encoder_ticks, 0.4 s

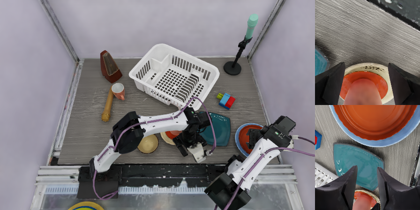R joints -49 42 42 -67 -5 52, 127 -383 138, 32 -25 -92, -93 11 -35, 33. L joints -70 126 105 -67 19 82, 126 -106 67, -30 -14 -94, -46 89 2, 69. Camera -168 14 966, 50 2 -87, 0 -100 -2
1494,2524,2524,1288,1996,2639,33,1250,3484,3241,1286,2264,2986,69

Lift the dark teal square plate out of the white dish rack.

1494,2524,2524,1288,1996,2639,34,1243,3484,3155,1385,2265,3010,70
